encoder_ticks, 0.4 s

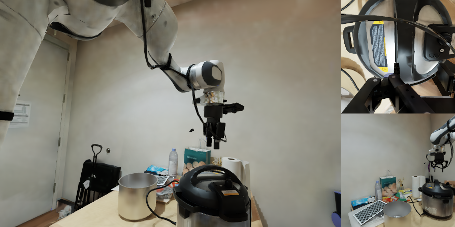R joints -27 12 3 -98 1 109 -146, 566 -251 402, -1 0 -100, -84 -54 1, 58. Camera -28 -304 484, 92 38 7, 38 -93 4
1745,2180,2078,938,2055,3285,387,58

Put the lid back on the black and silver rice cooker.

1740,2164,2077,924,2059,3284,369,58
